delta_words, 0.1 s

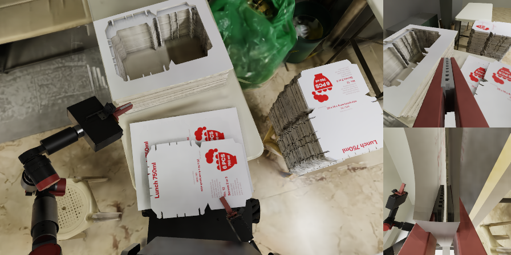R 94 1077 0, -50 -1 86, 1 100 1, 3. L -216 781 278, 67 45 58, 65 0 -76, 0. Camera 1141, -2 97 26, 100 2 0

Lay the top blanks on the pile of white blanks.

R right 39 up 26 away 13 cw 6 tipleft 1 close 3 L right 3 down 3 near 2 cw 1
